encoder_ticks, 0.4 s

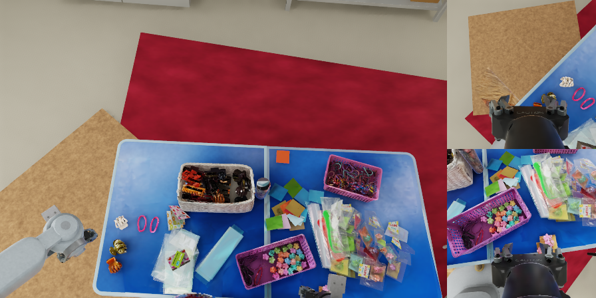R joints -24 -7 -63 133 102 -6 35, 225 -330 104, 33 3 -94, -11 -99 -7, 65. L joints 45 2 10 -123 -154 3 -70, 283 414 166, 6 16 -98, 73 -68 -7, 80. Camera 50 -28 1434, 44 1 -90, 8 -100 2
1779,1969,1332,3564,3210,1984,2445,65,2563,2071,2160,646,298,2085,1254,80

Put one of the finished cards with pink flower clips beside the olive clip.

1664,1950,1364,3479,3133,2036,2366,66,2563,2071,2160,646,298,2085,1254,80
